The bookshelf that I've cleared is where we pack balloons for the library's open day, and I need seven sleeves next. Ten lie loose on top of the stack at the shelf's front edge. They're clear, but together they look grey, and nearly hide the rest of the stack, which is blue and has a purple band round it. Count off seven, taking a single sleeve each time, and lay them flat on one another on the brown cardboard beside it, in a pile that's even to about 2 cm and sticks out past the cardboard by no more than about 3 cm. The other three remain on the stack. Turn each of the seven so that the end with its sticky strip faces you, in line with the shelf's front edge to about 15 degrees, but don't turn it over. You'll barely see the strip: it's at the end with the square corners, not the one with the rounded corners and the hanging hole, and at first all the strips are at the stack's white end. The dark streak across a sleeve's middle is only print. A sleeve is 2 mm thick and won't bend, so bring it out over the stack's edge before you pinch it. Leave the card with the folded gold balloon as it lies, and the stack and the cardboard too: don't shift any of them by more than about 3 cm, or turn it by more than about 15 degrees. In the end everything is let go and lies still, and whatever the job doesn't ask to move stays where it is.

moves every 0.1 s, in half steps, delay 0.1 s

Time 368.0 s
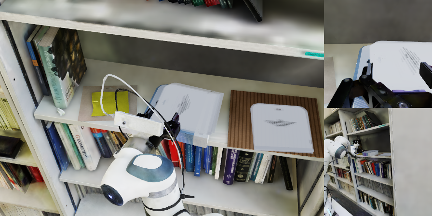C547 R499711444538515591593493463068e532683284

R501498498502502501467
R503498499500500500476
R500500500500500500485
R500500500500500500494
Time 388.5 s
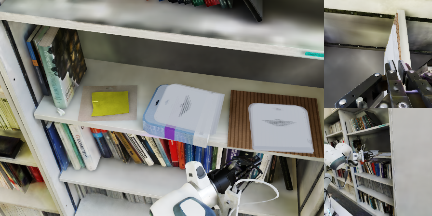C547 R563720404584500554507599488012e556694261

R402476494460484477540
R419480496469488482540
R422480500471488482540
R419480505471488482540
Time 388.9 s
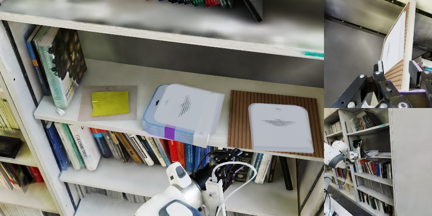C547 R550717404579502562520594471046e553691260

R421482509473490483533
R415480515473488483525
R412478520473488483516
R417476523475488484508
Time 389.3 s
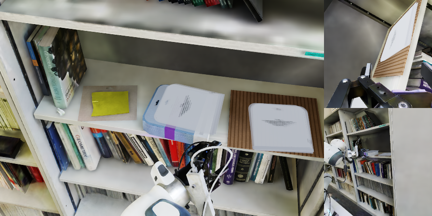C547 R538714406574504567531586461079e550688261

R418472528474488481500
R417472533472488480500
R426474531474490481500
R424474534475490479500
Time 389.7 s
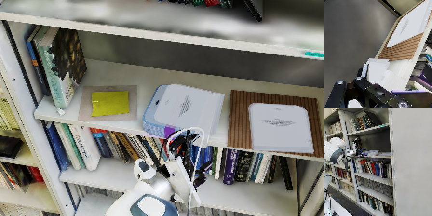C547 R526711410569505572544576453083e546685265

R420474539475488477500
R433478535477490481500
R434482544475488479500
R435484551473486476500
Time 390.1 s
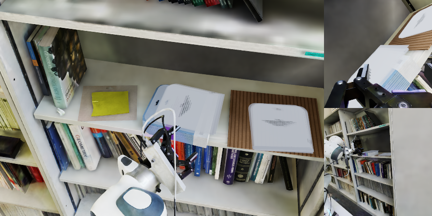C547 R514708415564506577556564448083e540682269

R453488541479490482500e456480524
R454490546476488478500e455482526
R453490551474486474500
R454494561472484470500
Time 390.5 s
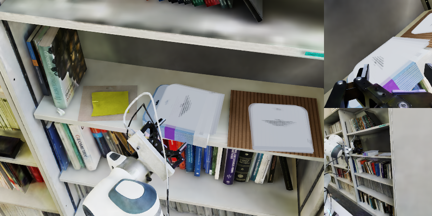C547 R506706422558508581568550447083e535680273

R456494565471482467500
R467498567470482465500
R477502566471480463500
R491506563473480464500
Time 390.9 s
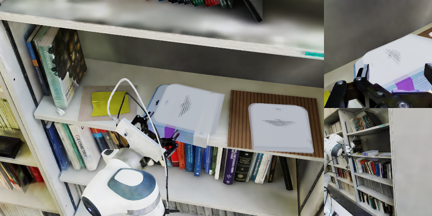C547 R499706431550510586582528449083e531679277

R501508558475480465500
R504504543483486475500
R505504537485486476500
R504504531486486477500
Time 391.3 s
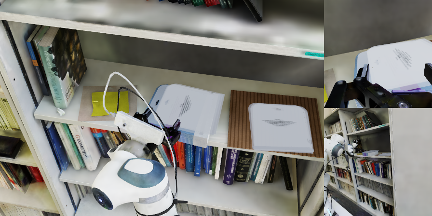C547 R500707438544513589589507455083e529679280

R502506530488486478500
R504504524492488483500
R503508518496494491500
R501512513
